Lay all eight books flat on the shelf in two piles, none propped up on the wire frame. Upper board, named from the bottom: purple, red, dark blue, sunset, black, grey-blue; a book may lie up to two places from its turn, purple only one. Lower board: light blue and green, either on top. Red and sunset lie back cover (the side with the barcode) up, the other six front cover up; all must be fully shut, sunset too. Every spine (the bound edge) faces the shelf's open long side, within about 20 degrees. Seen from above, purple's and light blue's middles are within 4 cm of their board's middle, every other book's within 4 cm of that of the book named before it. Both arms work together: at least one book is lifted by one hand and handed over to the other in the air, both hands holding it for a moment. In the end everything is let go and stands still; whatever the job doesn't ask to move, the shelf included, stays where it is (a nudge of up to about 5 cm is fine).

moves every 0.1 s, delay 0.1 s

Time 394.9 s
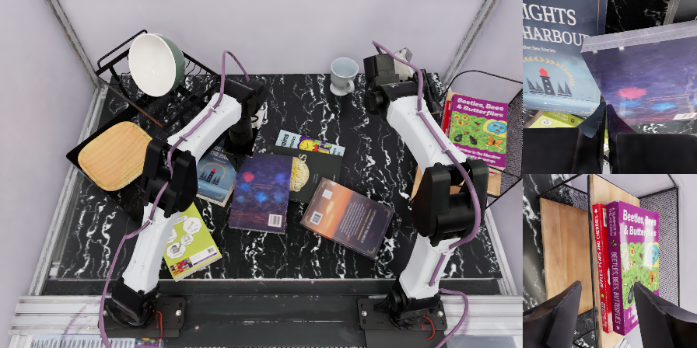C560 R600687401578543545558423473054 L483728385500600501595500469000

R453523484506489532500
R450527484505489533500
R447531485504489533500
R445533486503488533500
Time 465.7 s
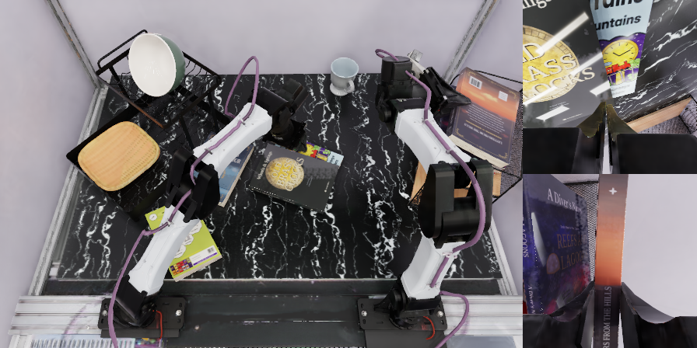C560 R616675397594514531517402492023 L526723397525594523546467582000

R502518503499493504490
R501515504499493504490
R500512505499493504490
R499510505499493504490
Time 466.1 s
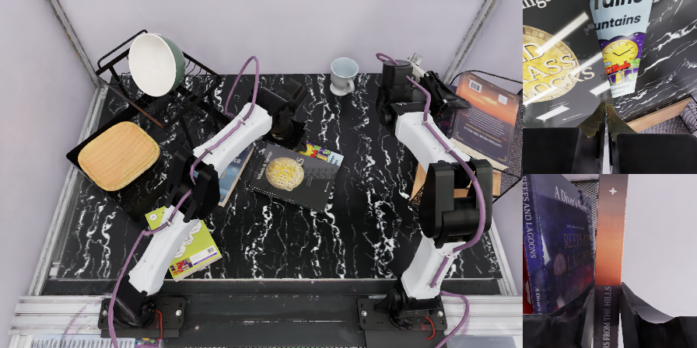C560 R617677396594514531517402492023 L526723397525594523546467582000

R499510504499493504490
R499510504499493504490
R499509504499494504490
R499507505499496503490
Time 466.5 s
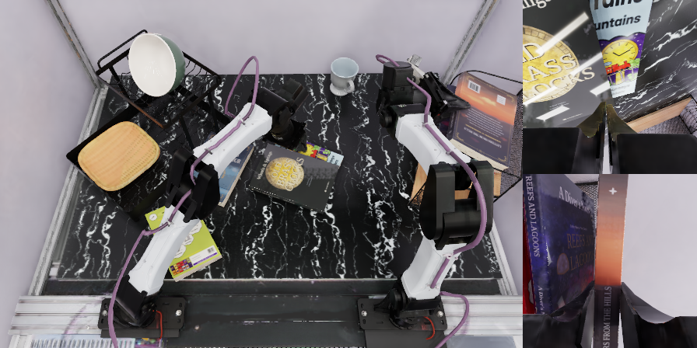C560 R616678396593515533519402492023 L526723397525594523547467582000

R499505504500497502490
R499504502
R500503501
R500502501
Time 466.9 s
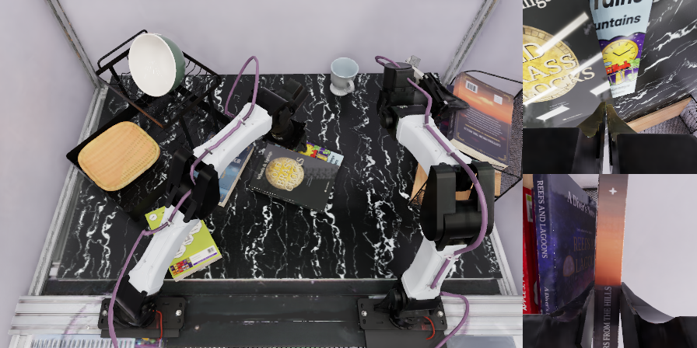C560 R616679397592517536521402494023 L526723397525594523547467582000

R500502501
R500502501
R500502501
R500502501
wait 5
R500502501500500501519 L499508499498495501500
R500502501501500503519 L499515498497489502500
R500502501501500504520 L499515498497489502500
R500501500501500505500 L498515498497491502500
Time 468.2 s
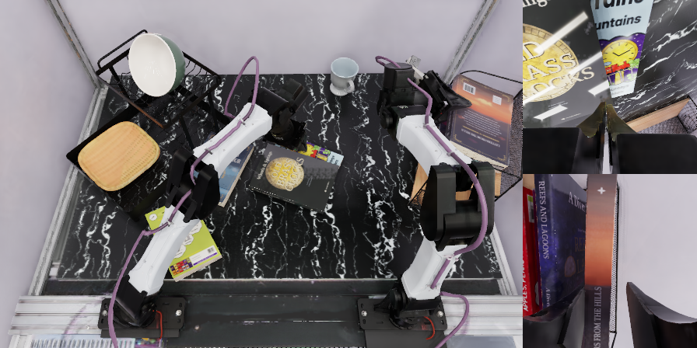C560 R616680397591518536522403493040 L526724397524594523544468584000

R501498500502500505500 L498511499499494502500
R501496501503500505500 L497509501500496502500
R501496501503500506500 L496509501500496502500
R501495501503500506500 L497507501500497502500
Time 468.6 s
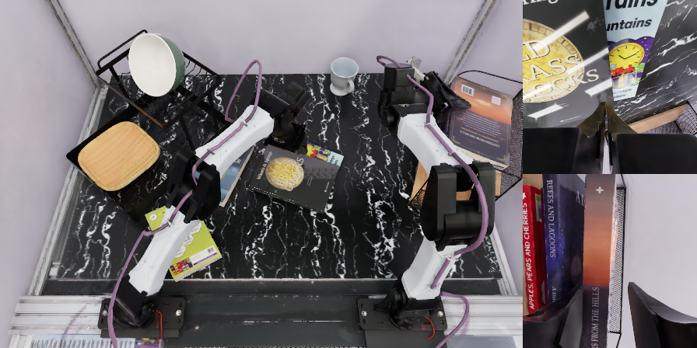C560 R616681397591521537525404493043 L526726396523595522541470586000

R501495500503500507505 L497505501500497501500
R501495500504501507505
R501495500504501508505
R501496500504500509500 L500496500
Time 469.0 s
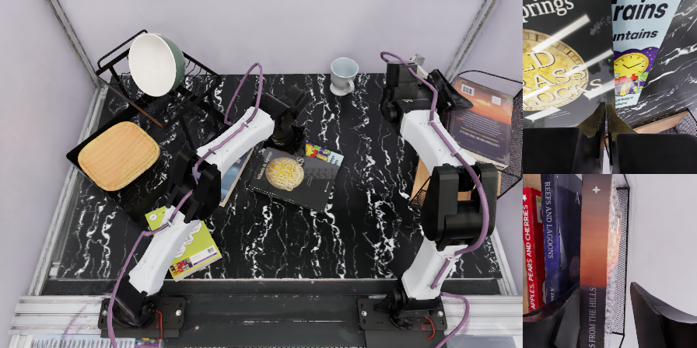C560 R617681397589525537531405490048 L526729396521595522539471587000

R501496500504500509500 L501494501
R500496500504500509500 L501494500
R500497500504500510500 L501494500
R500497499504500511500 L501494500
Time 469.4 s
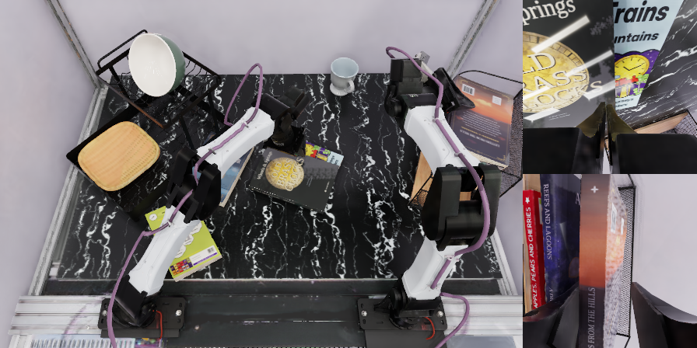C560 R617681397587530538537408488049 L525729397521595522539471587000

R500497499504500511500 L501495500
R500497499505500511500 L501495500
R496497500504500510505 L501497500
R492497501504500509505 L501498500
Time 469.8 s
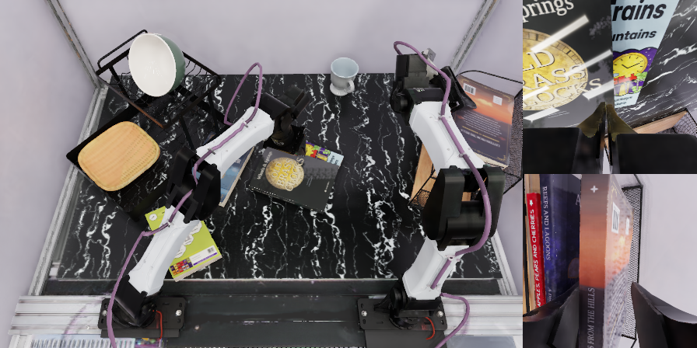C560 R618681397585536539545412484049 L526728397521595523539471587000

R481497505503500507500
R471498509501500505500
R460496515500500503500
R451499519
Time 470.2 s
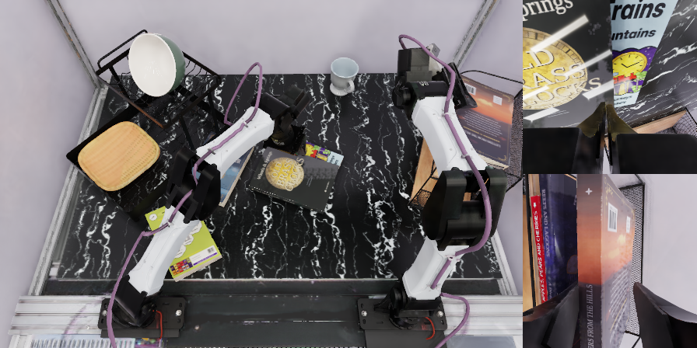C560 R615679398582540540551416480054 L526728397521595523539470587000

R462504512497501500500
R465511499495498498500
R465516489493494496500 L499502499
R472514489494494495500
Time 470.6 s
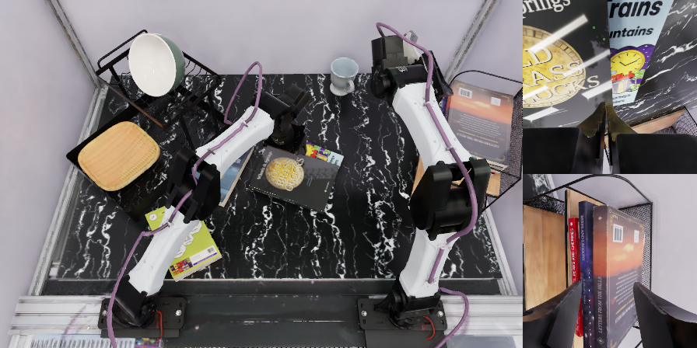C560 R602677404579541545554419479054 L526727397521595523539470587000

R468514482496488494500
R470509477499485494500
R477505477500486494500
R473503480502484494500
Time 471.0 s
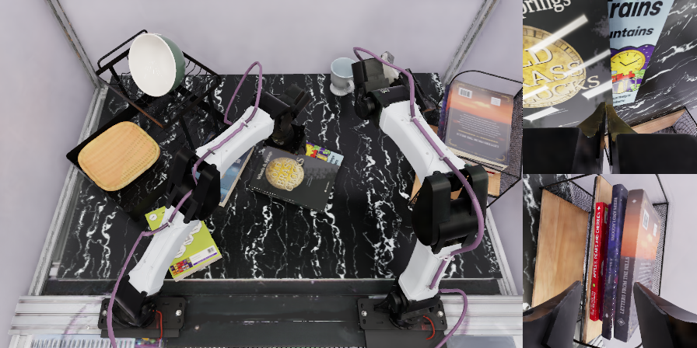C560 R594684397575541552553416490054 L526727397521595523539470587000

R471508483502482494500
R473517482499483494500
R469518482498481493500
R466515483499480494500
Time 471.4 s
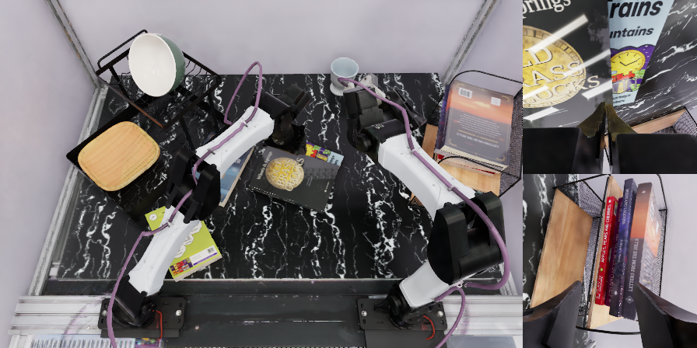C560 R587686389567536564550414496054 L526727397521595523539470587000

R467516484498481495500
R464517483498480495505
R462517483498480494505
R464520483497481494500
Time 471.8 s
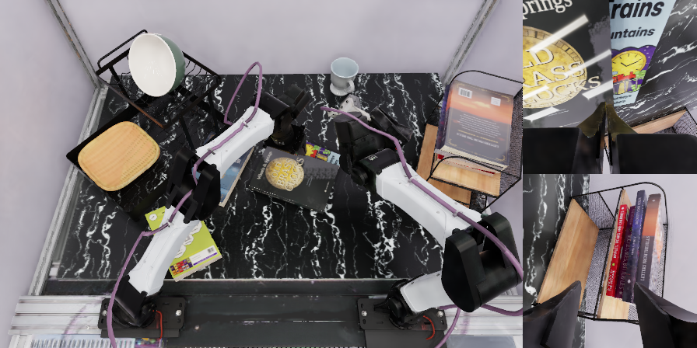C560 R578689383556533576546411504057 L526727397521595523539470587000

R461520482496481493500
R460519483496481494500
R462519483496482494500
R461521482496482493500
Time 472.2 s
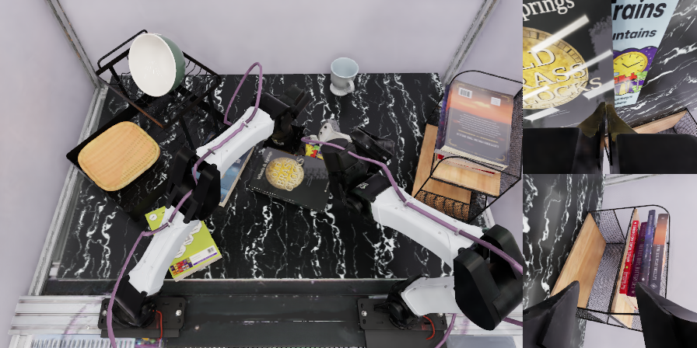C560 R569693377544531584542410511058 L526728396521595523539471587000

R461521481497482493500
R462521481497482493500
R461522480498482492505
R461521480499482493505
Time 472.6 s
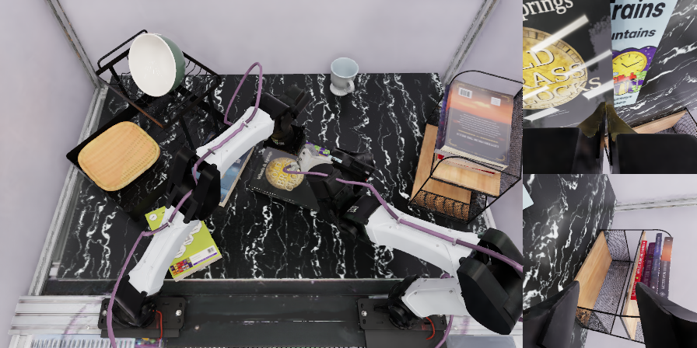C560 R556698371527530591534408521059 L526728397521595523539470587000

R461521480499483493500
R462522480499483493500
R462523480500483493500
R463526480500484492500
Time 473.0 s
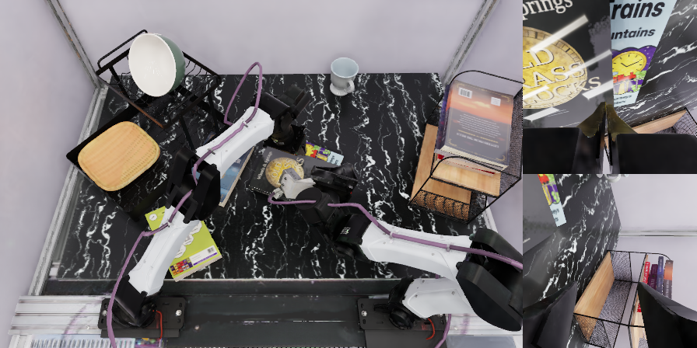C560 R545702366512529595528407525063 L526728397521595523539470587000

R462530480499483490500 L500505500
R462531480500483490500 L500509500
R464530482500483491500 L500512500
R464532483500482491500 L501512501
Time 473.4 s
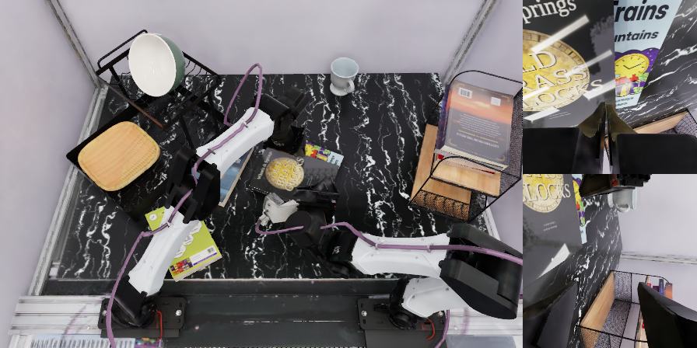C560 R532709359495528596517406528063 L525729396521595522539471587000

R462533485499480491500 L502510503
R466530488499482492500 L503507503
R466532491499481491500 L503506504
R468531494499481491500 L503508504
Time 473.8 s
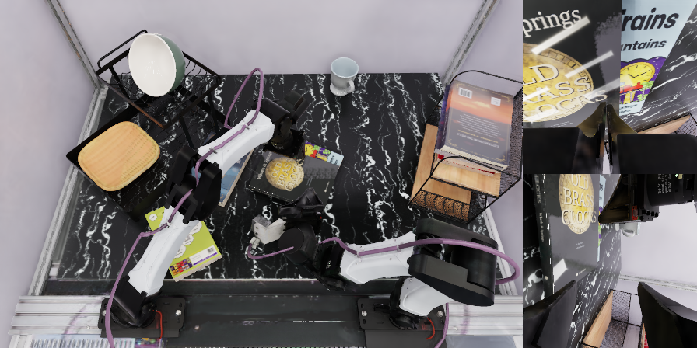C560 R523716356482528594507405530063 L525732396521595522539471587000

R469532495499481490500 L502509503
R476526495498484492500 L502509503
R480522499499488493500 L501511502
R484519502499491495500 L501512501
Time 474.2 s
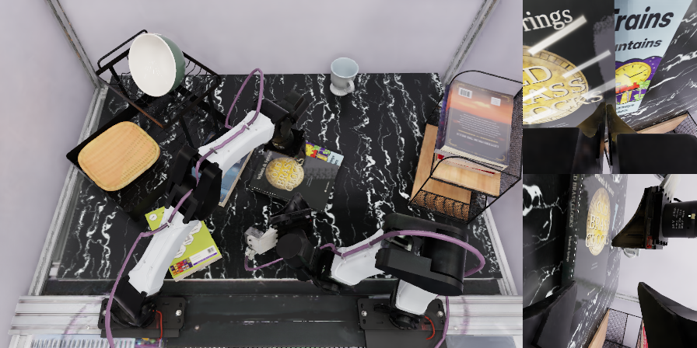C560 R517723356471529591498405530063 L526732397522595524539469587000

R488522504499493494500 L500514501
R489521505498494494500 L500515501
R491517506499495495500 L500516501
R490516506499495496500 L500516500
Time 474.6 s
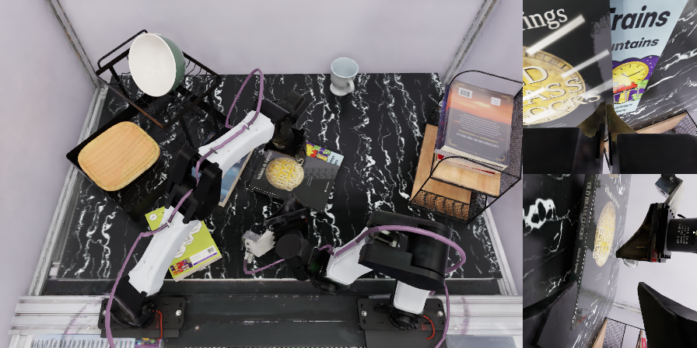C560 R515726357468530590493405529063 L527732398523594525538468587000

R489515505499495496500 L500517500
R489516505498495496500 L500518500
R489513504498496496500 L500518500
R490511503499497497500 L500518499498500502500
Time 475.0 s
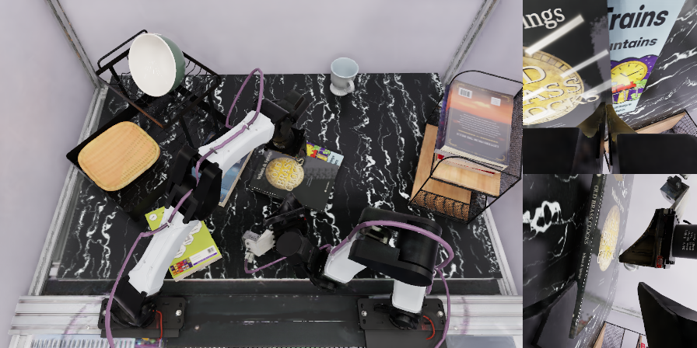C560 R514728358466531589491405529063 L527732398523594525538468587000

R490509502499497497500 L499518499498500502500
R491509501499497498500 L499518499498500502500
R492509500498497497500 L498518499498500502500
R492509500498498498500 L499516499498500502500
